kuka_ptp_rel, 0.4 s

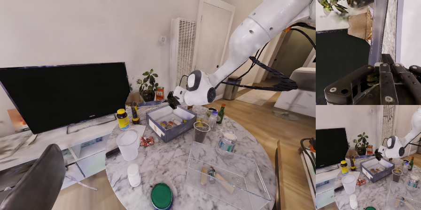R joints -5 33 8 -104 -156 153 71, 776 22 224, 91 -13 -40, -39 11 -91, 3. Camera 331 530 527, 65 -61 -44, -69 -72 -3

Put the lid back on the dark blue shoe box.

PTP_REL {A1 4.12, A2 -7.36, A3 0.89, A4 -14.78, A5 2.12, A6 -11.91, A7 -3.09}
GRIP(0.0)
